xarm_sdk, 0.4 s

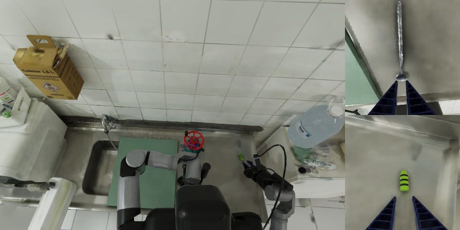R 344 -384 35, 74 22 -64, 28 -96 -1, 28. L 197 -24 46, -17 4 -99, -21 -98 -1, 16. Camera 58 50 1170, 48 0 -88, -2 -100 -1
right.set_servo_cartesian([343.9, -383.8, 35.1, -179.3, -50.4, 15.6])
right.set_gripper_position(232)
left.set_servo_cartesian([196.9, -24.0, 46.5, -179.7, 9.8, -11.9])
left.set_gripper_position(128)

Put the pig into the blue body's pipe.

right.set_servo_cartesian([353.8, -381.4, 26.3, -179.8, -50.4, 16.1])
right.set_gripper_position(234)
left.set_servo_cartesian([197.1, -24.1, 46.3, -179.7, 9.8, -11.9])
left.set_gripper_position(130)
